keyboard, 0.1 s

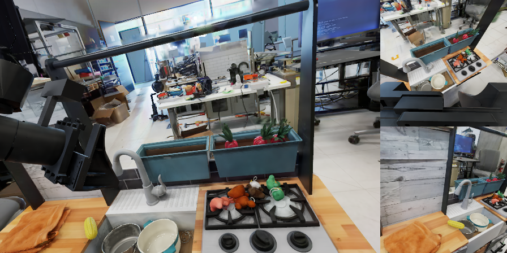R -210 189 285, 44 66 61, 81 1 -59, 74. Camera 573, -8 38 92, 98 20 0

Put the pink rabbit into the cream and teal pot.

> d8 f9 w6 e2
